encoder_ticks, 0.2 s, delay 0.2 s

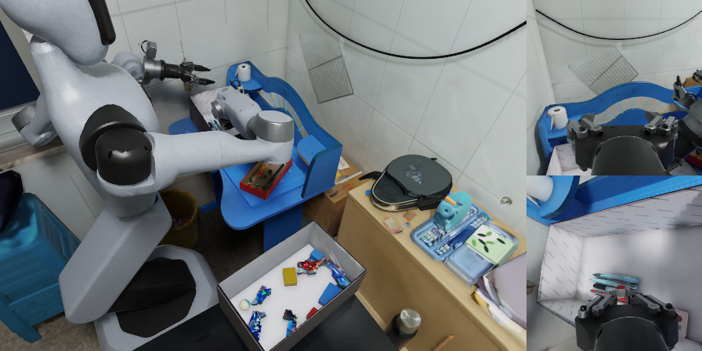R joints -164 -87 105 83 157 -5 33, 421 285 93, 13 58 -80, 11 -81 -57, 16. L joints 100 -63 -72 -135 -39 35 21, 417 331 302, 92 -24 -30, -25 -97 1, 90. Camera -18 -768 992, 35 59 -73, 86 -52 0
181,1055,3246,2988,3830,1992,2424,16,3183,1334,1232,509,1601,2448,2283,90

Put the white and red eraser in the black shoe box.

127,1028,3216,2932,3797,1997,2375,29,3183,1334,1232,509,1601,2448,2283,90
